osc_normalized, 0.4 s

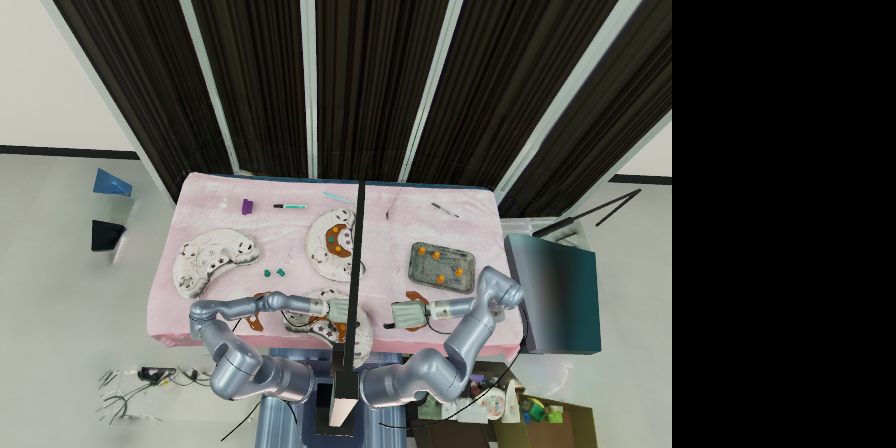R 238 -211 120, -1 0 -100, -31 95 1, 97, tips -27 67 139, -35 154 139, -40 79 98, -50 82 79, -68 78 74. L 217 -19 54, -33 -3 -94, 15 -99 -2, 45, tips -9 87 123, 6 127 142, 15 78 86, 28 81 72, 46 79 68. Camera -146 24 1382, 51 0 -86, 4 -100 3

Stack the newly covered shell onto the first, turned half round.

[0.000, 0.000, 0.000, 0.000, 0.000, 0.000, -0.96, 0.000, 0.000, 0.000, 0.000, 0.000, 0.000, 0.000, 0.000, 0.000, 0.000, 0.000, 0.000, 0.000, 0.000, 0.000, -0.008, 0.012, 0.071, 0.002, 0.001, 0.001, -0.01, 0.000, 0.000, 0.000, 0.000, 0.000, 0.000, 0.000, 0.000, 0.000, 0.000, 0.000, 0.000, 0.000, 0.000, 0.000]
